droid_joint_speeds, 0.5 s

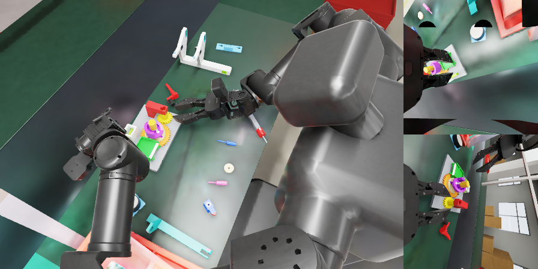R joints -32 -65 85 -110 -54 -20 -31, 465 -168 55, 85 38 -37, 41 -91 0, 41. L joints -61 36 -68 -104 166 -44 72, 522 69 111, 15 -33 -93, 94 -25 24, 34. Camera 101 321 886, 25 -46 -85, -88 -47 0

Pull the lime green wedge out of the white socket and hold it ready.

[0.00, 0.00, 0.00, 0.00, 0.00, 0.00, 0.00, 0.61, 0.01, -0.46, 0.25, 0.65, 0.00, -0.34, 0.13, 0.69]
